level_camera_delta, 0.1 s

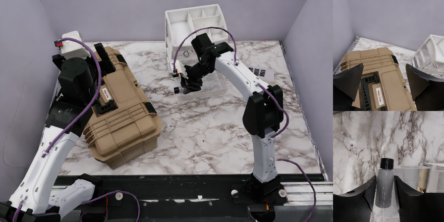R 70 818 565, -65 76 -5, -23 -13 96, 35. L -232 568 504, -17 8 98, 97 -18 19, 87. Camera 952, 0 87 49, 100 0 0

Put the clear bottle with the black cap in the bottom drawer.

R525501547511515495465 L500500500
